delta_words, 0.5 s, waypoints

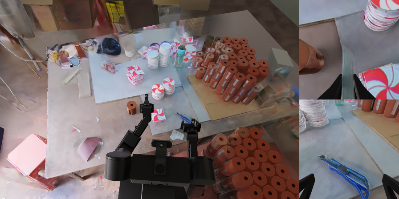R 328 1283 598, 8 37 92, 100 0 -8, 99. L -5 1243 704, -2 79 61, 100 1 3, 16. Camera 1384, 1 85 53, 100 -2 0

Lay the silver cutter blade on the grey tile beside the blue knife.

L right 144 down 22 near 57 tipaway 2 cw 34 tipright 1 close 16
